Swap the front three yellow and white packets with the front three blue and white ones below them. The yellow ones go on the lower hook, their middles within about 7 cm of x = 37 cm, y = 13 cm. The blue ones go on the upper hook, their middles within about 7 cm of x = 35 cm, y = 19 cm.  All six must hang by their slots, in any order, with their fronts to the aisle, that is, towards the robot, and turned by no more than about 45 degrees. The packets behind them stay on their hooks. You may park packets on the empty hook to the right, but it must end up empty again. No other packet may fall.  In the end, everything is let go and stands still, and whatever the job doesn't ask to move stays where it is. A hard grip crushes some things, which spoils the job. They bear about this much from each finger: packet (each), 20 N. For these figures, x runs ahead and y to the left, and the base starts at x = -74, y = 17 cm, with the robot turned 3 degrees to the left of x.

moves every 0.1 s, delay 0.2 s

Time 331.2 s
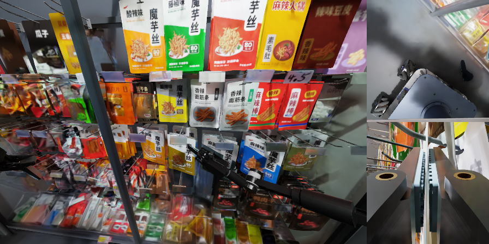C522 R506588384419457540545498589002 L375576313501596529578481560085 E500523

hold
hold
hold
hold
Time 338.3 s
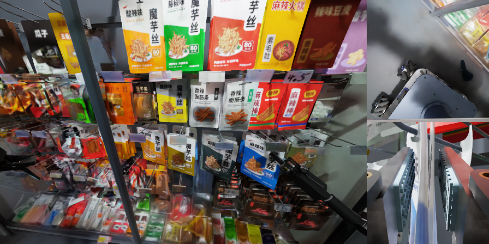C522 R612590370444457571579499562017 L375576313501596529578481560085 E500523

R500500500500500500490
R500500500500500500490
R500500500500500500495
hold
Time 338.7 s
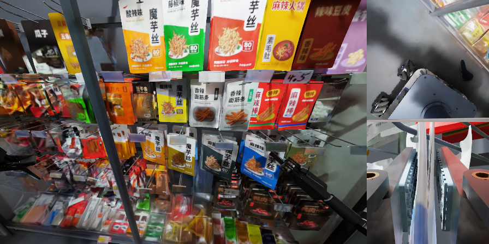C522 R612590370444457571579499562009 L375576313501596529578481560085 E500523

hold
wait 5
R500498492498496502500
R500496484496492504500
R500496481496491504500
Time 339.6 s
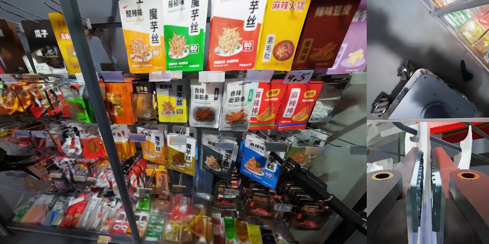C522 R611590370443457571578501563005 L375576313501596529578481560085 E500523

R500497479496490504500
R499496483497492503500
R499496488498495502500
R499494484496494503500
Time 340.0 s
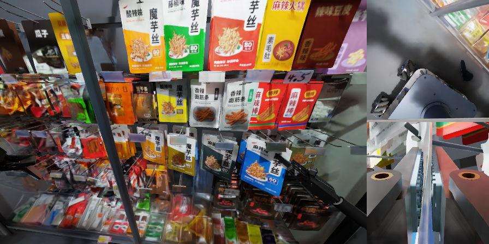C522 R612588362437458565568510573005 L375576313501596529578481560085 E500523

R498493479494493505500
R498500477496495503500
R498508475499496501500
R493511466501491499500
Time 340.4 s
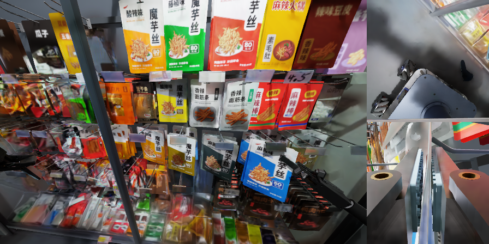C522 R611585355433458561560518578005 L375576313501596529578481560085 E500523

R486510458502486498500
R469499475502485499500
R453489493501485500500
R434479502501488500500
